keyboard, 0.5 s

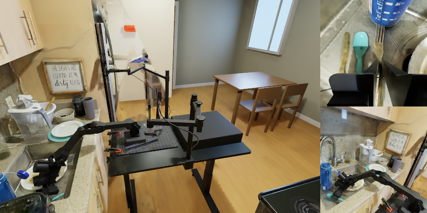R -680 896 657, -42 83 -37, -69 -3 72, 7. Camera 936, 0 45 90, 100 0 0

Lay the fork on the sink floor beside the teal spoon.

> a2 f22 s3 l1 z21
